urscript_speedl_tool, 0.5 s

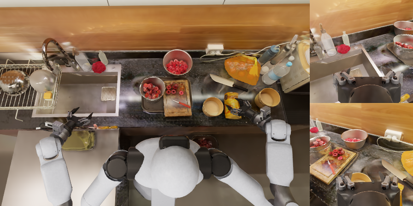R 468 1004 336, -42 59 69, 86 1 51, 77. L -407 990 279, 27 58 77, 94 2 -35, 90. Camera 1235, 0 95 31, 100 0 0

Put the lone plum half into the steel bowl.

speedl(in_tool([0.093, -0.101, 0.215, 0.47, -0.15, -0.28]), a=5) # right
rq_move(95) # right
speedl(in_tool([0.000, 0.000, 0.000, 0.00, 0.00, 0.00]), a=5) # left
rq_move(0) # left
